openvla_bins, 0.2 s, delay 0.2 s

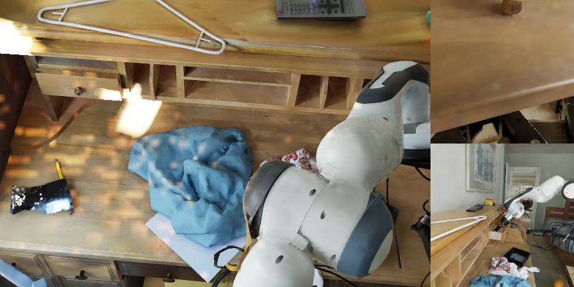R 400 -71 1440, -17 -11 98, -97 -17 -19, 45. Camera 1352, 0 -56 -83

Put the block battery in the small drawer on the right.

128 128 128 127 128 128 179
